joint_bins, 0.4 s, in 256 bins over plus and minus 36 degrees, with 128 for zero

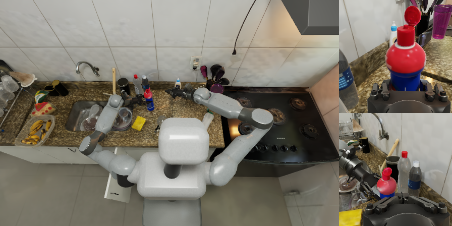R joints 45 44 -81 100 96 -16 -8, 593 53 283, 45 77 -46, 87 -50 0, 0. L joints 12 -38 17 -76 -40 19 50, 627 183 134, 45 -76 -47, -86 -50 0, 57. Camera -162 -4 1275, 50 2 -87, 2 -100 -1

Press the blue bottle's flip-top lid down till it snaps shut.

128 138 127 126 135 129 136 0 128 128 128 128 128 128 128 47
